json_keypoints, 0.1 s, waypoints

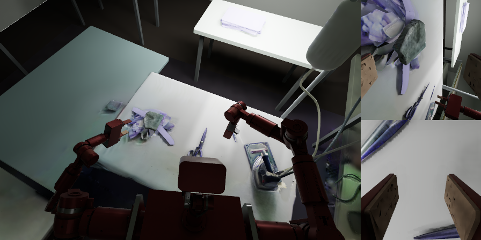R 537 -226 70, -4 0 -100, -92 40 3, 38. L 482 362 169, 70 -49 -52, 42 -30 85, 74. Camera -9 51 1142, 50 2 -87, 7 -100 2
{"right": {"points": [540.9, -225.4, 189.9, 563.1, -237.4, 69.1, 510.1, -214.3, 70.9]}, "left": {"points": [398.0, 420.3, 231.7, 502.1, 347.8, 209.1, 462.2, 376.4, 128.9]}}

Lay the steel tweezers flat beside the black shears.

{"right": {"points": [548.9, -242.1, 183.1, 567.5, -260.7, 62.4, 521.7, -224.3, 63.9]}, "left": {"points": [399.8, 417.4, 232.4, 503.2, 344.8, 207.2, 461.9, 373.9, 128.2]}}
